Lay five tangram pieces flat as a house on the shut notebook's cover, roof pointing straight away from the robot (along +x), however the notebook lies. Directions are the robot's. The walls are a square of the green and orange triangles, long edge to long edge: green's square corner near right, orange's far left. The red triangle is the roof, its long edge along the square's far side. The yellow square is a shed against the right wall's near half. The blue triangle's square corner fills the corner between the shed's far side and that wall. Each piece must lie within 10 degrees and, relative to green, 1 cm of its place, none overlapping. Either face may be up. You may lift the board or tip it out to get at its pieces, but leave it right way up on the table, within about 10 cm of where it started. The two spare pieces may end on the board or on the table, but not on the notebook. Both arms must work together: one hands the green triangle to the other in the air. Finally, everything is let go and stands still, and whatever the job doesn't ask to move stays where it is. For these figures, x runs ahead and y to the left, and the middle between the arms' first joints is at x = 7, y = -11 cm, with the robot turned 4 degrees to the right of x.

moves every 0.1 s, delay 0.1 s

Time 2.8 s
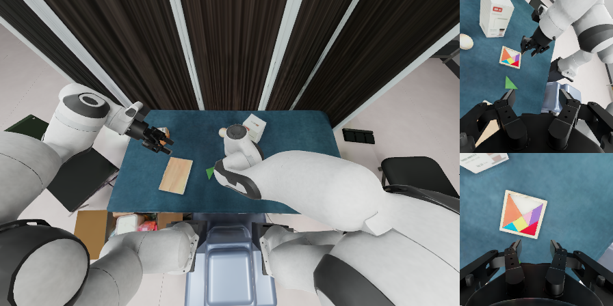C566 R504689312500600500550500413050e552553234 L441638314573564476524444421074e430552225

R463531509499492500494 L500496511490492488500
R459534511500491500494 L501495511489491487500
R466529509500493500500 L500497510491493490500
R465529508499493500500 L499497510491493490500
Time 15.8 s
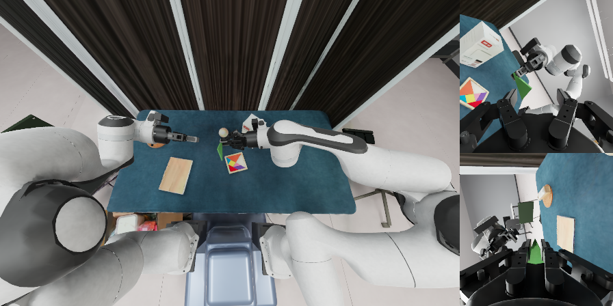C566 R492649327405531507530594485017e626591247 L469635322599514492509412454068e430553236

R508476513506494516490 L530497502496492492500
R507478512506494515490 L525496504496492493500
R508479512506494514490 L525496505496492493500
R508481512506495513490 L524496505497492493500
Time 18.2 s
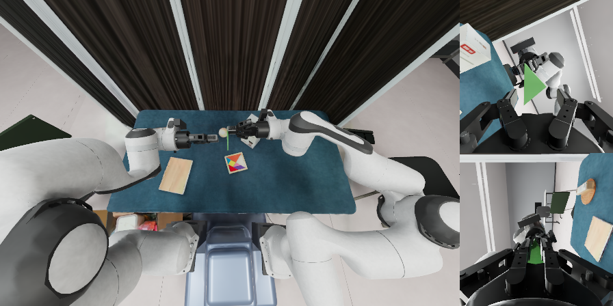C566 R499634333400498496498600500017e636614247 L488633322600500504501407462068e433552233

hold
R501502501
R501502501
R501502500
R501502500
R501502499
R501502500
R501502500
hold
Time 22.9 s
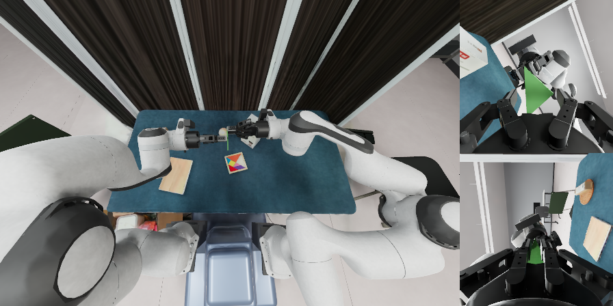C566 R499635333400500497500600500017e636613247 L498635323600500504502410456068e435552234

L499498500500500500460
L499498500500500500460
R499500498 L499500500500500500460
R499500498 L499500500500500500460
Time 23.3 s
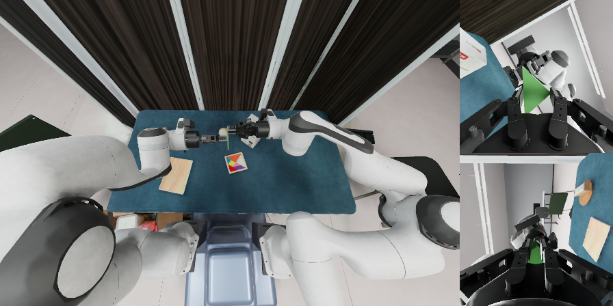C566 R499635333400500497500600500017e636613247 L498635323600500504501410456045e435552234

R499500498 L499500500500500500460
R499500498
R499500498
R499500498
R499500498
R499500498
R499500498
R499500498
R499500498
R499500498
R499500498
R499500498
R499500498
R499500498
R499500498
R499500498
R499500498
R499500498
R499500498500499500520
R499500499500499500520
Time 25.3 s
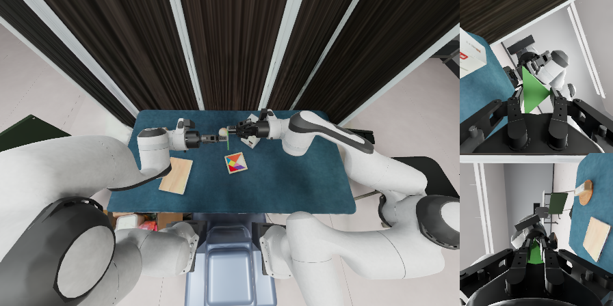C566 R499635333400500497500600500016e636613247 L498635323600499504501410456045e435552234

R499500499500499500520
R500501502500501500513
R502504507
R503504508500503499500 L501499501
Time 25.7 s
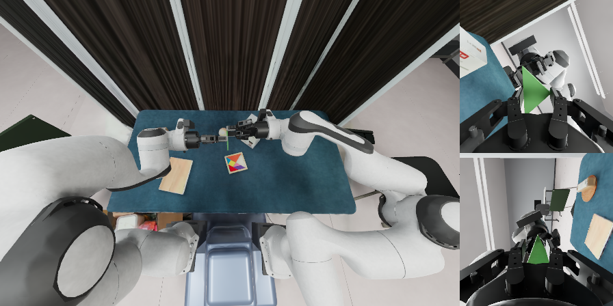C566 R498634331400499494499600500036e636613247 L497635323600500504501410456045e434552234

R503504508500503499500 L501499501
R503504508 L501499501
R502504507
R502503505 L502501499
R501501503 L502501498
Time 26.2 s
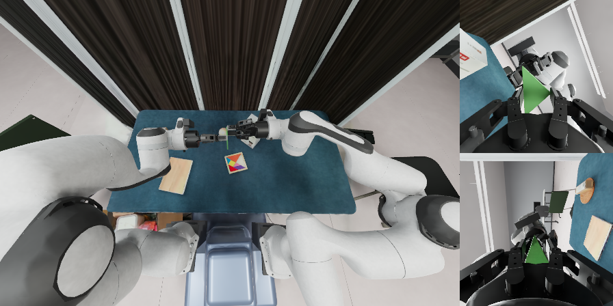C566 R499635332400500496500600500036e636613247 L497634324600500504502411455045e434552234

R512500502 L492503497
R523500501 L481505497500500502490
R537502499500500498500 L472513494500501508490
R549503496500499495500 L466520491501503514490
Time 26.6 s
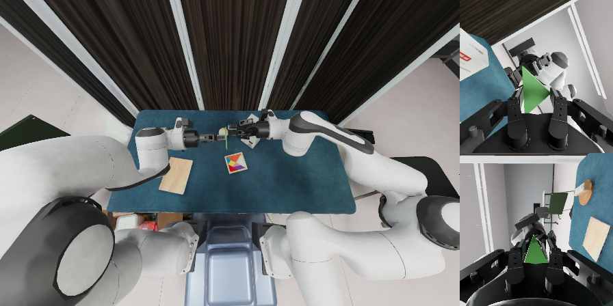C566 R501635333400500498500600499036e636613246 L495635324600501505503411455045e434552234

R549505495501499493500 L469520490502504515490
R549511491501498485500 L469522489503504519490
R545515488500498477500 L468524488503505521490
R533514488499497478500 L475518489502504518490
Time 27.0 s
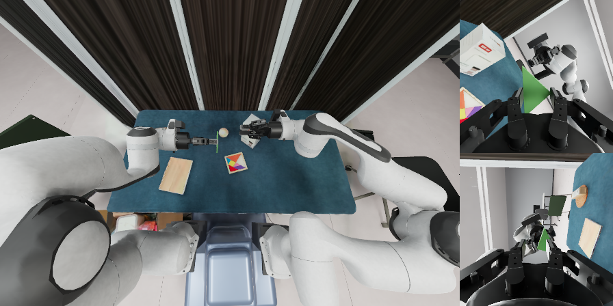C566 R514635333400502499502600502036e639610236 L485643323599516502515413454045e433552233

R533517485498497474500 L473519488502504518490
R535521482498497471500 L470522487501504520490
R529520483497498474500 L475519488501503517490
R535522482497499473500 L472520488501503519490
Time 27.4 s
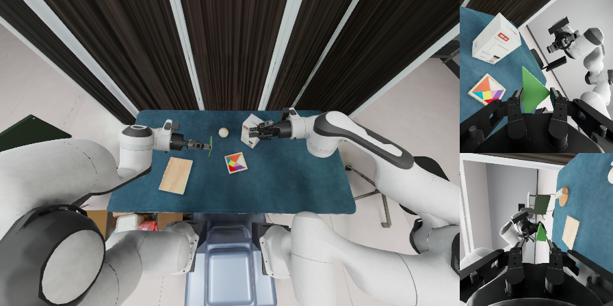C566 R524637330403522499522597503036e635598226 L476651321593536500531419450045e433552230

R539524480497499471500 L470523486501504521490
R533522481497499475500 L475519487500503518490
R536522481497499474500 L474520486501503518490
R538524480497499472500 L471524484501503520490
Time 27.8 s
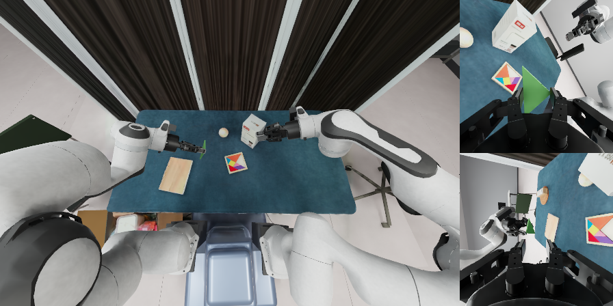C566 R533641327409541500541591505036e630588218 L467657319585552498543427447045e432551227

R531521483496499476500 L477521484500503517490
R535521482496500474500 L475523483500503519490
R538523481496500472500 L472525482501503521490
R533521482496501476500 L476521483501502518490
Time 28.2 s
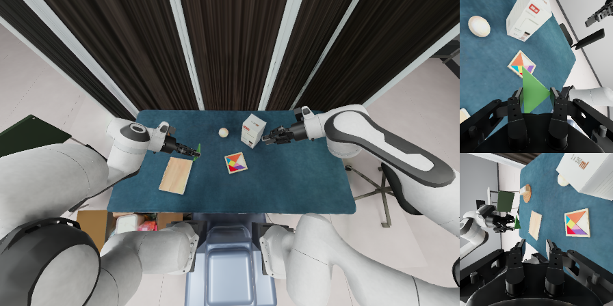C566 R542644324419558500558581506036e624580212 L459665318574567496554438444045e433551225

R537522481496501475500 L474522482501502519490
R541524480496501473500 L471525481501503521490
R536521482496501476500 L476521483501502518490
R539520482496502475500 L474522483501502519490
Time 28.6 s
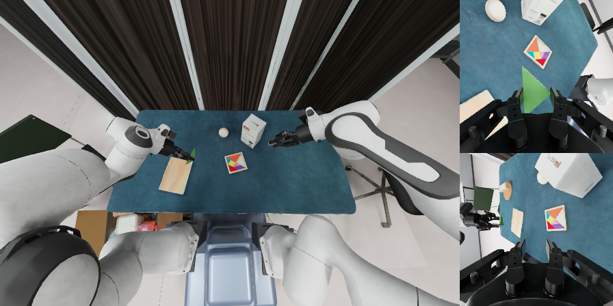C566 R550647321430571500571570506036e619575207 L451671316562578496562448441045e434551224

R542522481496502473500 L470525482501503520490
R536520483495502477500 L475520483501502517490
R539520481495502475500 L473522483501503519490
R543521481496502473500 L470525482502503521490
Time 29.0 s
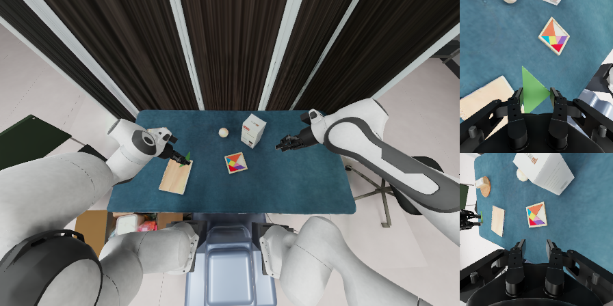C566 R560651318446584501584553506036e612571202 L442679314546589497569462438045e435551223

R537519483496502476500 L476520484501502518490
R540519482496503475500 L474522483502502519490
R543520481496503473500 L470525482502503521490
R538517483496503477500 L475521484501502517490
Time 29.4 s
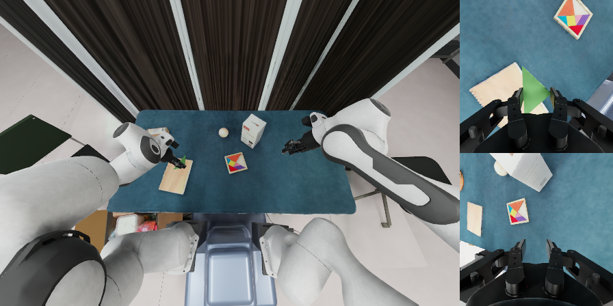C566 R569655315465594502594535507036e607568198 L434686312527596498573478435045e436551223

R541518481496503476500 L474525483501502519490
R545519480497503474500 L473529484501503521490
R539516483497504477500 L479525487501502517490
R531513485497504481500 L485530489500502511490
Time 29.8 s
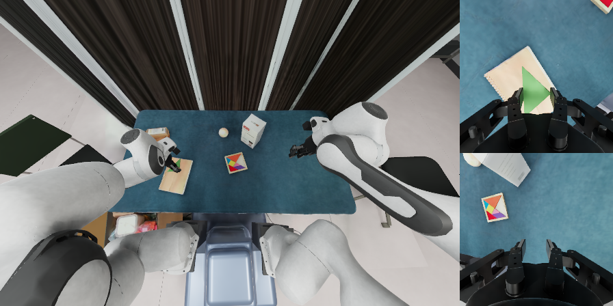C566 R579658311484599503598516507036e603566195 L426692309508600501574495433045e437551224

R525510488497504485500 L489533491499501507490
R522509490497504487500 L489534493498501506490
R521509491497504488500 L491534493498500505490
R519508492497504489500 L494530494498500503490
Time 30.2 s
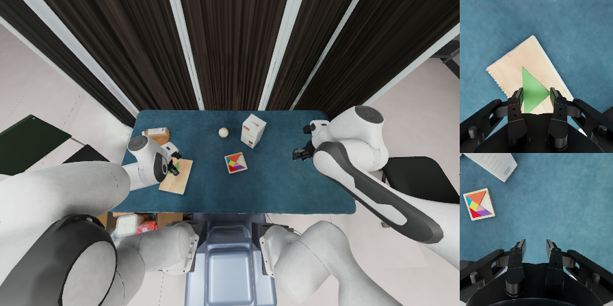C566 R582660310491600503599509507036e601566193 L423698308503600502573499432045e437551229

R517507493497504491500 L497526495
R514506493497504492500 L498522495
R513506494497504493500 L499519495
R513505494497504493500 L499517496
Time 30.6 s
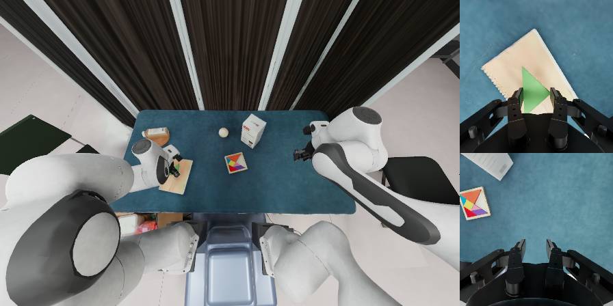C566 R583660309494600503600506507036e600565193 L422704307501600502573500432045e435552236

R513505494497504493500 L500517496
R511505494497503494500 L500517496
R507503496498502496500 L500515496
R504502498 L500513496
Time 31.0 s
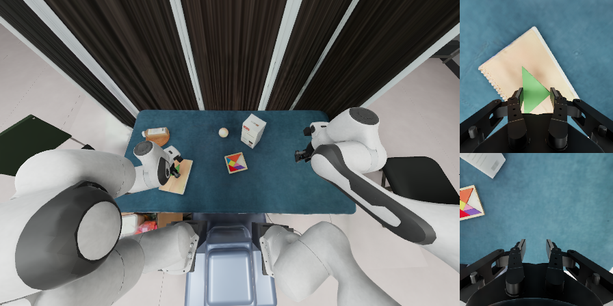C566 R586661308499600501600501503036e599564193 L422706307501600502573500432045e434553239

L500510497
L500508497
L500507498
L500507498
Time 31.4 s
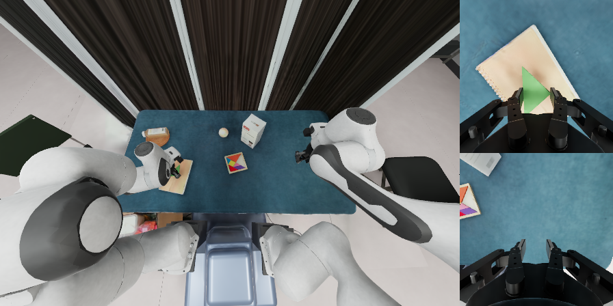C566 R586662308500600500600500503036e598564194 L422707307501600501573500432045e434553241

R499498500 L500507498
L501505499
R499498500 L501503500
hold
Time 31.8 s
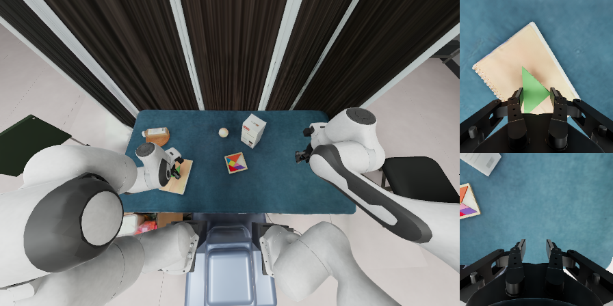C566 R586662308500600500600500503036e598564194 L422709306501600500573500432045e434554243

L500499502
L499498502
hold
hold
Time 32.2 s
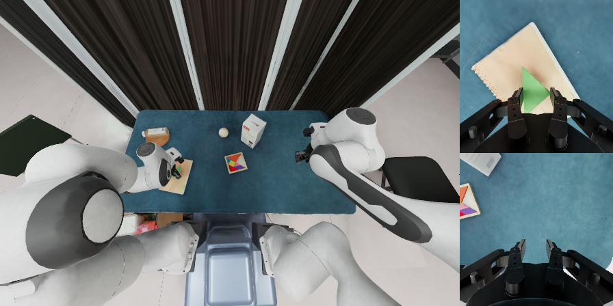C566 R586662308500600500600500503036e598564194 L422709306501600501573500432045e433554243

hold
hold
hold
hold
